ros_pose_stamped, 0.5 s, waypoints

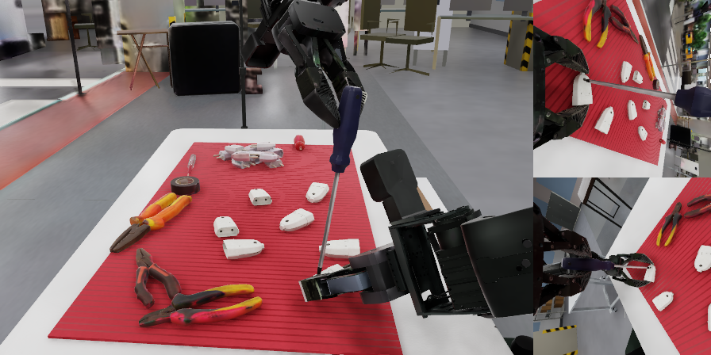R 422 184 241, -32 62 -71, -78 -60 -17, 26. L 439 194 14, 49 -68 -55, -81 -58 0, 61. Camera 483 787 395, 6 -93 -36, -100 -6 0
right_pose: {position: {x: 0.4221, y: 0.1838, z: 0.2415}, orientation: {x: -0.843, y: 0.380, z: 0.299, w: 0.235}}
right_gripper: {position: 0.0255}
left_pose: {position: {x: 0.4390, y: 0.1941, z: 0.0144}, orientation: {x: 0.782, y: -0.402, z: 0.424, w: 0.218}}
left_gripper: {position: 0.0608}

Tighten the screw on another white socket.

right_pose: {position: {x: 0.4237, y: 0.1832, z: 0.2367}, orientation: {x: -0.843, y: 0.381, z: 0.298, w: 0.236}}
right_gripper: {position: 0.0000}
left_pose: {position: {x: 0.4389, y: 0.1943, z: 0.0145}, orientation: {x: 0.782, y: -0.402, z: 0.424, w: 0.218}}
left_gripper: {position: 0.0500}
